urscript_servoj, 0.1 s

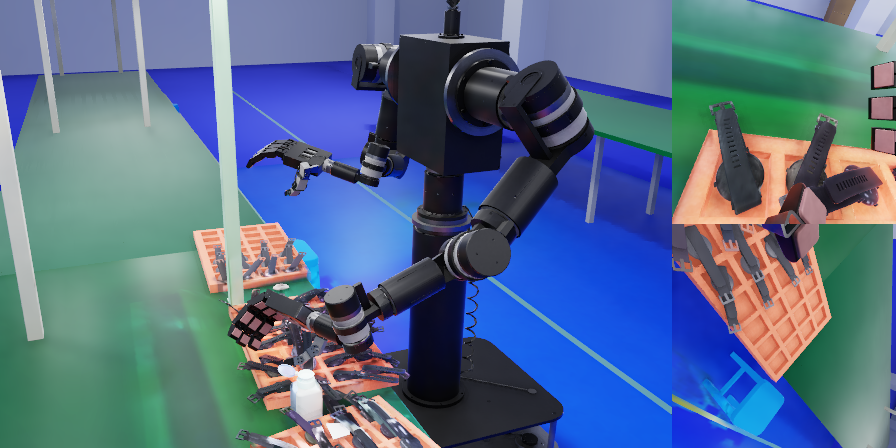R joints 95 -78 -133 -109 -90 86 63, 351 -469 269, 92 2 -38, 2 -100 0, 117, tips -37 84 167, 68 210 227, 65 238 202, 65 257 170. L joints 39 76 114 22 64 75 152, 586 261 71, -18 -47 -86, -86 50 -10, 91, tips -28 -95 162, 7 -189 193, 0 -215 170, -1 -232 139. Camera 940 1680 945, -32 -88 -34, -94 34 0
servoj([1.6576, -1.3572, -2.3202, -1.8966, -1.5713, 1.5065, 1.1047]) # right
rq_move(0) # right
set_thumb([-0.037, 0.084, 0.167]) # right
set_index([0.068, 0.210, 0.227]) # right
set_middle([0.065, 0.238, 0.202]) # right
set_ring([0.065, 0.257, 0.170]) # right
servoj([0.6795, 1.3339, 1.9971, 0.3763, 1.1126, 1.3083, 2.6451]) # left
rq_move(65) # left
set_thumb([-0.028, -0.095, 0.162]) # left
set_index([0.007, -0.189, 0.193]) # left
set_middle([0.000, -0.215, 0.170]) # left
set_ring([-0.001, -0.232, 0.139]) # left

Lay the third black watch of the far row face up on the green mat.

servoj([0.6689, 1.3392, 1.9992, 0.3455, 1.1070, 1.3142, 2.6628]) # left
rq_move(66) # left
set_thumb([-0.029, -0.095, 0.161]) # left
